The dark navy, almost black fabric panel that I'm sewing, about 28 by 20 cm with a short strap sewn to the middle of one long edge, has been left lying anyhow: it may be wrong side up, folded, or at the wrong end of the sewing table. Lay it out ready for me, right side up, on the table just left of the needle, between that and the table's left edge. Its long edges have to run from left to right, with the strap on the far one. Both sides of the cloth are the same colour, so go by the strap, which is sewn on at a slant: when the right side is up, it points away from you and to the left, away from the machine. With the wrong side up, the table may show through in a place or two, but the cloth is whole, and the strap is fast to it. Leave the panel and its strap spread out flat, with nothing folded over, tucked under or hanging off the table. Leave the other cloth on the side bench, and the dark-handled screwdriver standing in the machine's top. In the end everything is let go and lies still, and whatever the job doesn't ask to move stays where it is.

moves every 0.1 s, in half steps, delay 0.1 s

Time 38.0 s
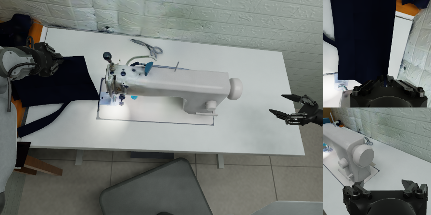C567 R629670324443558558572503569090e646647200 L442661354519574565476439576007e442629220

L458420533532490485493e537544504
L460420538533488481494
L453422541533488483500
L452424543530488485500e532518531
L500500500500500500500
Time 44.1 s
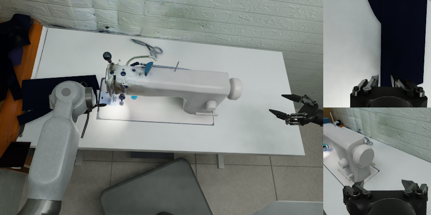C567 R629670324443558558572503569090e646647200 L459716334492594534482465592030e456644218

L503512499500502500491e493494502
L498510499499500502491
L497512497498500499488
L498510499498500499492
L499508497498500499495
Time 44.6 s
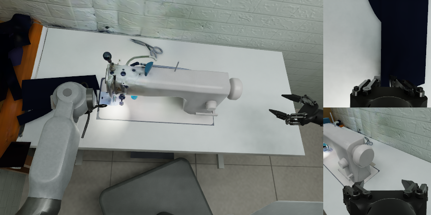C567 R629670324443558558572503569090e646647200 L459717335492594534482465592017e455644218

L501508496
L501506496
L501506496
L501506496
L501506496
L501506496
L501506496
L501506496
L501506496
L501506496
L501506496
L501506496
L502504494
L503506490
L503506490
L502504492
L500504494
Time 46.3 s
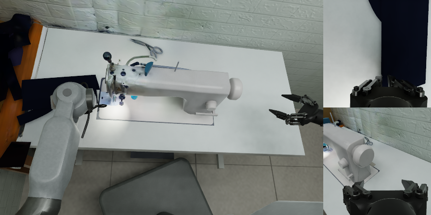C567 R629670324443558558572503569090e646647200 L460718335492594534482465592015e455644218

L500504494
L500504494
L500504494
L500504494
L501504496
L501504496
L501504496500500500505
L501504496500500500505
L501504496
L499504496
L499504496
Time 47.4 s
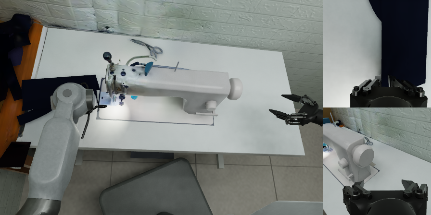C567 R629670324443558558572503569090e646647200 L460717335492594535483465592017e455644218

L499506496498500499496
L499508496
L499508496500500500495
L499508497
L499508497499500502488
L499506497497500501489
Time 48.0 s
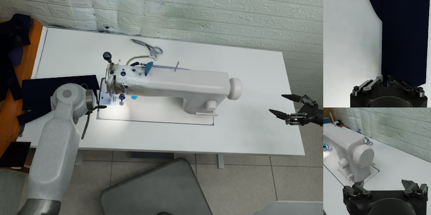C567 R629670324443558558572503569090e646647200 L460718335492594535483465592010e455644218

L499506497498498499491
L499506497500498500491
L499506497500500500491
L501506498
L499506496
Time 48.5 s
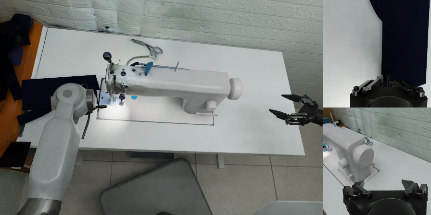C567 R629670324443558558572503569090e646647200 L460718335492594534482465592010e455644217

L499506496
L499506497
L499506497
L499506496
L499506496
L499506497
L499506497
L499506496
L499506496
L499506497
L499506497
L498462506507492492491
L496418513516486484491
L491426520516492490491
L494460519509498499491
L501486511
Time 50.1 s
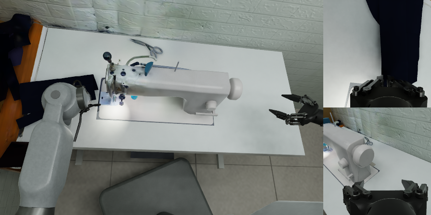C567 R629670324443558558572503569090e646647200 L459710335496592539474462589010e454644214

L501486511
L501486511
L500486513
L499488510
L498492508
L499496504
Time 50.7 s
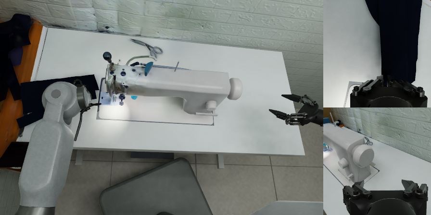C567 R629670324443558558572503569090e646647200 L459709336496592540474461588010e454644215

L499496502
hold
hold
hold
hold
L495456509509492490491
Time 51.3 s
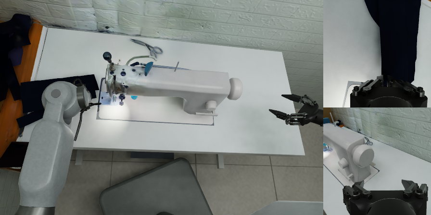C567 R629670324443558558572503569090e646647200 L460707336497591541473460588010e453644213

L490414518518484483491
L482392524525482483491
L486394523525484481491
L482400524523486482491
L472402527523486482492
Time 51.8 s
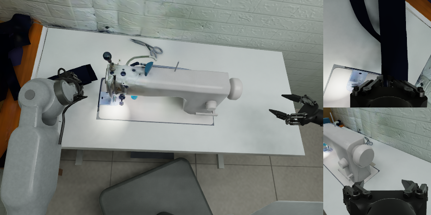C567 R629670324443558558572503569090e646647200 L455681343505581559453450573010e453644211

L467412531522490484491
L460420533520494485492e512506514
L453430535517498487491e512502527
L450438536515502486491
L448448538511504487492
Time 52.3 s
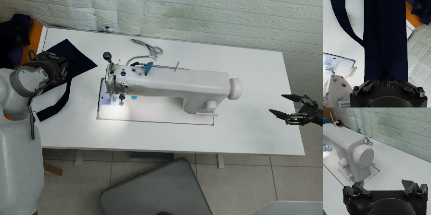C567 R629670324443558558572503569090e646647200 L446663351512570570446445564010e453643215

L445452541510504489492
L443452545510504489491e507478561
L443454547509504490492e509474568
L446448550510502489492
L444444549508500488492
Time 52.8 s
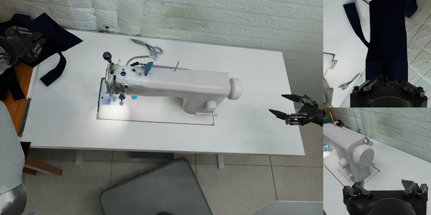C567 R629670324443558558572503569090e646647200 L431647364522560577443444560009e453634230

L447438552508498488492
L452436556508496490492e505444573
L454432557508494490492e510442573
L460424558511492487492
L456420557510488489492
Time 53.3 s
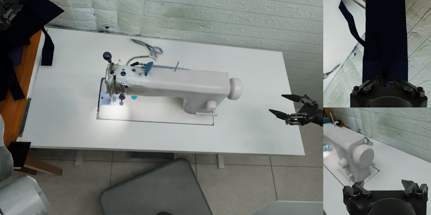C567 R629670324443558558572503569090e646647200 L420631377523552582436445553009e452620245

L460420558508488490492
L464418560508488490492
L464420560508486490492
L481458534504492495492
L497494510
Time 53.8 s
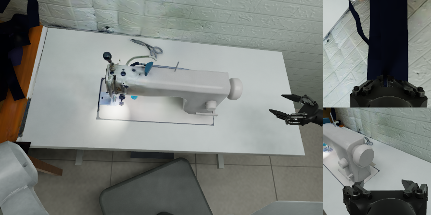C567 R629670324443558558572503569090e646647200 L412610391517544588427446542009e451604255

L500512500
L500506500
hold
hold
hold
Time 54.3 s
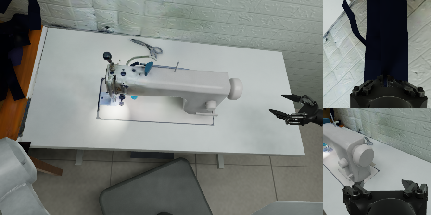C567 R629670324443558558572503569090e646647200 L411612391518545588427447542009e451602255

hold
hold
hold
hold
hold
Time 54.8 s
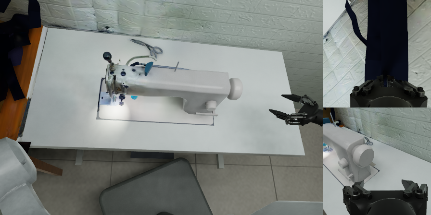C567 R629670324443558558572503569090e646647200 L411612391518545588427447542009e451602255

hold
hold
hold
hold
hold
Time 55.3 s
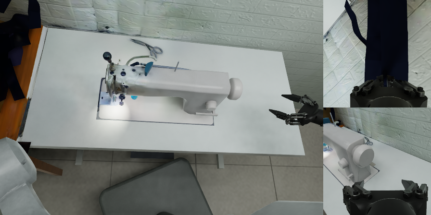C567 R629670324443558558572503569090e646647200 L411612391518545588427447542009e451602255

hold
hold
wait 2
L510526489495500503492
L520554477491498508492
L526568473488496511492
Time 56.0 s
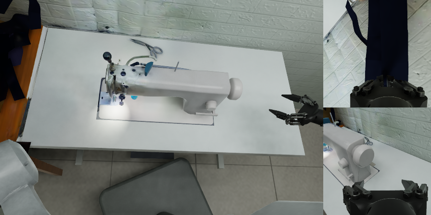C567 R629670324443558558572503569090e646647200 L414619388515549586428446544009e452608253

L519542481494498506492
L519532481496500505492
L521548475494500504492
L526566471492500506492
L517544480492500504492
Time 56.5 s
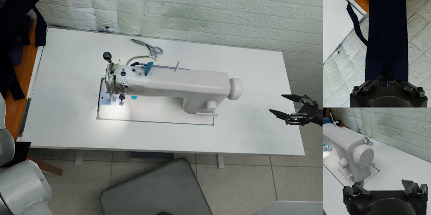C567 R629670324443558558572503569090e646647200 L419632383512555583430446546009e454621247

L519538481497504501492
L523544474500506500492
L526566466499508497492
L516540478
L517534474501506496492
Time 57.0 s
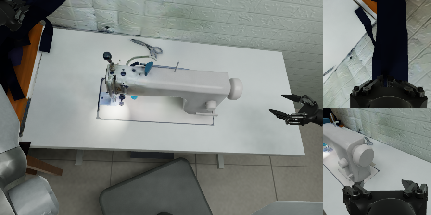C567 R629670324443558558572503569090e646647200 L424643377516556581432446550009e456630241

L528538467504512495492
L531558457502514492492
L518538472502508494492e520528485
L517528468502508494492e520528485
L531524457505512491492
